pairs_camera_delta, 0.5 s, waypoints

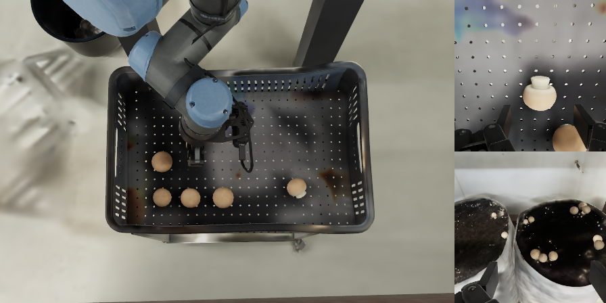R 305 -891 693, -3 -73 68, 100 -4 1, 88. L -74 -25 1210, -15 18 97, 2 98 -18, 64. Camera 1892, -1 -19 -98

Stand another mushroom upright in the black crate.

R: grip=+1 | L: position x=+0 y=-1 z=-7 rotation rx=+0.1 ry=+10.8 rz=-2.0 grip=+1
